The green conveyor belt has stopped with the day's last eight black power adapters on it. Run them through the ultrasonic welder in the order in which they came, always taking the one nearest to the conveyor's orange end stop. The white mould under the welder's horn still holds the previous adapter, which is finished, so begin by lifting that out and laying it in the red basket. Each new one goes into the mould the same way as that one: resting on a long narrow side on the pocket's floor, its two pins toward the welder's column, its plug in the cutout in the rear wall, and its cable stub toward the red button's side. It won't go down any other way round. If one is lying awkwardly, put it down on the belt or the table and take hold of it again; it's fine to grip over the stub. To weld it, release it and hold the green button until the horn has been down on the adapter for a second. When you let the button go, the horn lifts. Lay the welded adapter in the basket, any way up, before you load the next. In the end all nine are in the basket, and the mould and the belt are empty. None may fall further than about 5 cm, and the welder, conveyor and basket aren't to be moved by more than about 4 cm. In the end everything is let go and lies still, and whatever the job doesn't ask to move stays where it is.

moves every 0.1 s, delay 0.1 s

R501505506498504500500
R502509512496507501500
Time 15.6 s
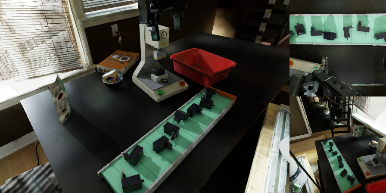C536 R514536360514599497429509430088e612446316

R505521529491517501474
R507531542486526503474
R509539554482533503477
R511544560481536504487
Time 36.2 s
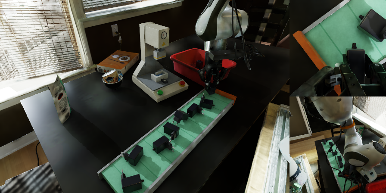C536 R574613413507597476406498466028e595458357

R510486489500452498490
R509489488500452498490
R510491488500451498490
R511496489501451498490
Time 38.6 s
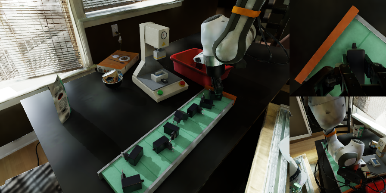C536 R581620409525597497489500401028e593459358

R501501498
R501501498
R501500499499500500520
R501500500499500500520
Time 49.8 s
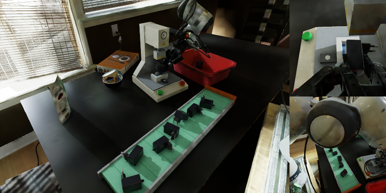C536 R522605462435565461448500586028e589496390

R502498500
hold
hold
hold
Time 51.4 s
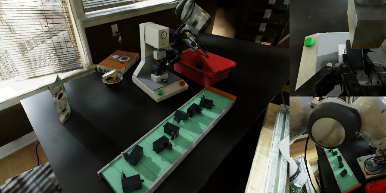C536 R517605458436564458445500584028e588496390

R498504501
R500504502
R500504502
R500504502
R500505502
R500506502
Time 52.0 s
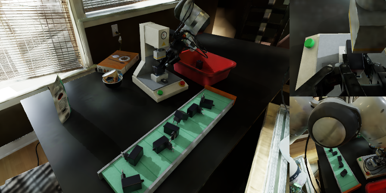C536 R517605458436564458445500584028e588496390

R499509502
R499511502
R498513502
R496514503
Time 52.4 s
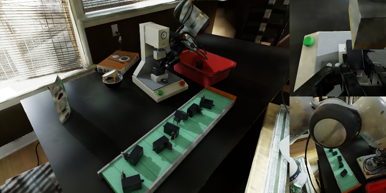C536 R517608458436565458446501584028e587497391

R496513502
R496513501
R497509501
R497505501
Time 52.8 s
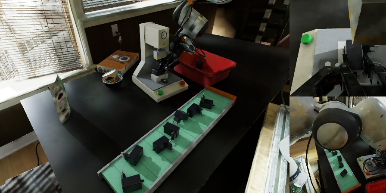C536 R516610458436565458446501584028e587499391

R498505501
R498505501
R498505501
R498505501
R498505501
R498505501
R499502500500500501520
R500500499500500500520
R500500499500500500520
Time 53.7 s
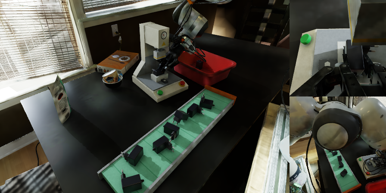C536 R516611458437565458445501584039e587499391

R500499499501500500512
R503493503
R506489505
R517480509
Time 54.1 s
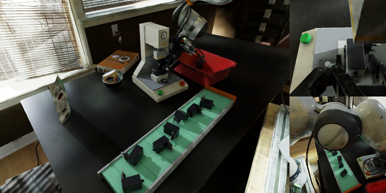C536 R517611459437565459446501584047e587499391

R527472512
R545469501500499500500
R560467489500499499500
R569473467501499498460
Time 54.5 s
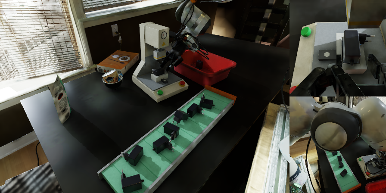C536 R528608463438568460446500584046e590495390

R573477447502499497460
R561485425503499496460
R548490412504499495466
R518496403506499492475
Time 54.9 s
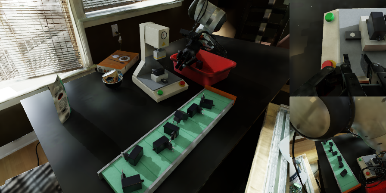C536 R544608449441572462446501584012e592482383

R494500398507499490484
R462499412509499488493
R439497428510499488500
R433500452509501489500
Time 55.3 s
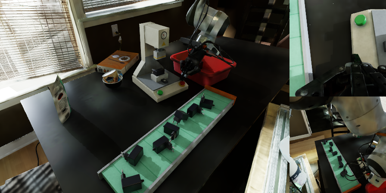C536 R536613429451580466443501582000e588473374

R436505471507503491500
R453512486504504494500
R468518495502504497500
R483521504500504499500
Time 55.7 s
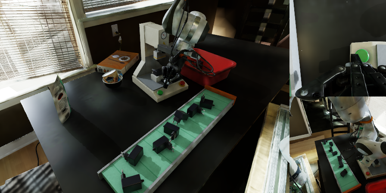C536 R517616420459587472442500582000e579472368

R490522509500504500500
R493521510499504501500
R493519509499504502500
R492514507499503502500
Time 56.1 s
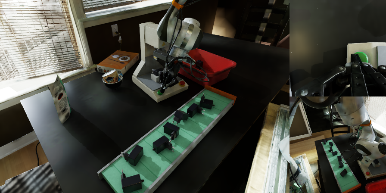C536 R515623423461588472443501582000e575477370

R493512507499503502500
R494509506499503502500
R494508505500503502500
R494508505500503502500
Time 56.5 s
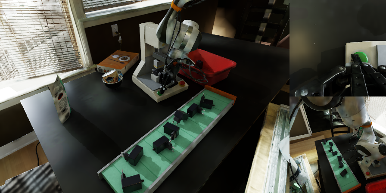C536 R515624423461588472443501582000e575478371

R494508506500503502500
R494508506500503502500
R494508506500503502500
R494508505500503502500
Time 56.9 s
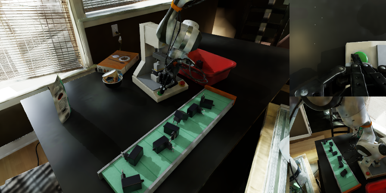C536 R515624423461588472443501582000e575478371

R494508505500503502500
R494508506500503502500
R494508505500503502500
R494508505500503502500
R494508505500503502500
R494508505500503502500
R494508506500503502500
R494508505500503502500
R494508505500503502500
R494508505500503502500
R494508505500503502500
R494508506500503502500
R494508505500503502500
R494508505500503502500
R494508505500503502500
R494508505500503502500
R495504504500503502500
R496499502500503502500
R500487499499503503500
R504475495499503503500
R519463494495502508500
R534451491490502513500
R557445494486502519540
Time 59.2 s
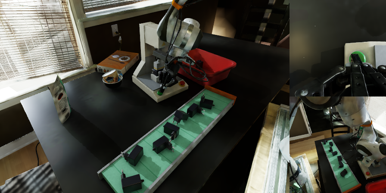C536 R517620423458586470443501582000e579476372

R574441498485502523540
R572446520488502522540
R562452540491502519540
R535462558494501514540
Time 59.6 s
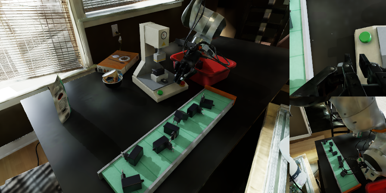C536 R541605432441570461446501584034e592474377

R512472570496500510533
R482487571497498506524
R462500568496498503516
R447510553496498502507
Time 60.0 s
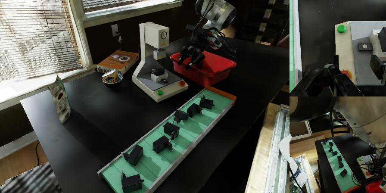C536 R540599451436566462447497585063e596480383

R440516540496498501500
R447518522496498500500
R456517510497498500500
R468515501497499500500
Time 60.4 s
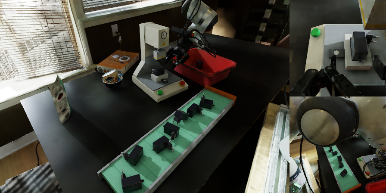C536 R523606460436565459445498584063e591494390

R477512497
R486508498
R490503499
R494498501
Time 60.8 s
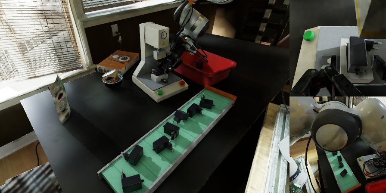C536 R518612458437565457443499582063e588499391

R496494502
R497493503
R497493503
R498493502
R498493502
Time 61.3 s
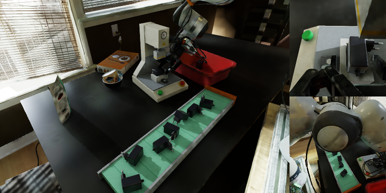C536 R517612458437565458444500583063e587500391

R498494501499502501460
R498494501499502501460
R499495500499502501460
R499496500500501501460
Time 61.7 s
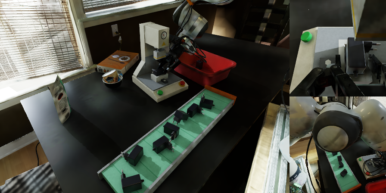C536 R517611458437565458445500583036e587500391

R500496500500501501460
R501497499500500501468
R501497499500500501472
R501497499500500501472
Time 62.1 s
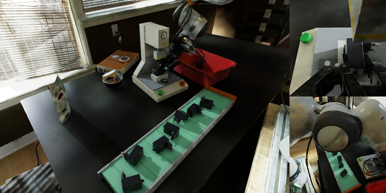C536 R516611458436565458445500584028e587500392

R501497499500500500472
R501497499
R501497499
R501498499
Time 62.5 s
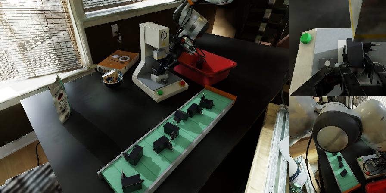C536 R517611458436564458445500584028e588499391

hold
hold
hold
hold
